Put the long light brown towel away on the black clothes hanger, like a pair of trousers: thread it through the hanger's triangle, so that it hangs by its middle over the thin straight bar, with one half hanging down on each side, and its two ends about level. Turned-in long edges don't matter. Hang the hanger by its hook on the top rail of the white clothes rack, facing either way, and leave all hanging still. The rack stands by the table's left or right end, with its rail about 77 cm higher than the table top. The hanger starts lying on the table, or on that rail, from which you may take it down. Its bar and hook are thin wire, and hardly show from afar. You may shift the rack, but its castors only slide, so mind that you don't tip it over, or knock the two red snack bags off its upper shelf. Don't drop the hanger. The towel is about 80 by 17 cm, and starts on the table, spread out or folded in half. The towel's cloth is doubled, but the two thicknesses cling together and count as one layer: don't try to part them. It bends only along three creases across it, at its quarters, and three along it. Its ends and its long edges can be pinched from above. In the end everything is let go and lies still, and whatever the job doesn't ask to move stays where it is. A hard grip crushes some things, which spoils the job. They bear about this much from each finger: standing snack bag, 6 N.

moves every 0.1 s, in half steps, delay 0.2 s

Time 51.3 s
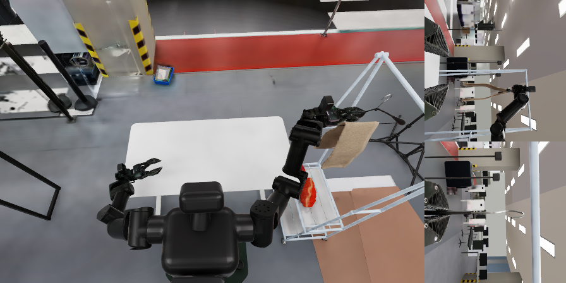C559 R673697401599488503503500400005e587751335 L427796385594475524524500403040e387773300

hold
hold
hold
hold
hold
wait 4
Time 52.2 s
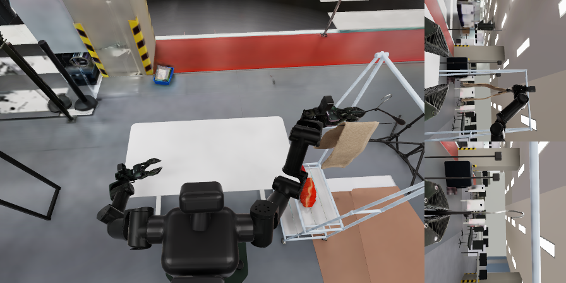C559 R673697401599488503503500400005e587751334 L427796385594474524524500403040e387773300

hold
hold
hold
hold
hold
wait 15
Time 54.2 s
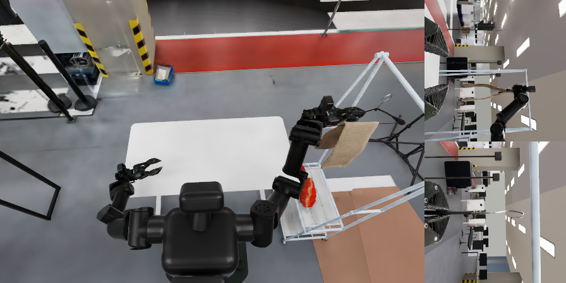C559 R673697401599488503503500400005e587751334 L427796385594474524524500403040e387773300

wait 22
R530496501499502498495
R561494500
R559494497
R559492497497504499495
R567492499
R557492497
R555486498498502496495
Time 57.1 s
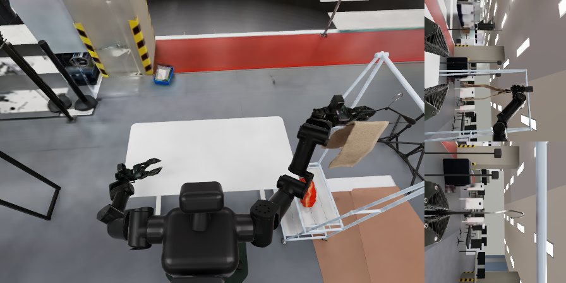C559 R686696401599487502502499400005e592746334 L427796385594474524524500403040e387773300

R564480501
R546486497
R525466496
R517446502
R512424496
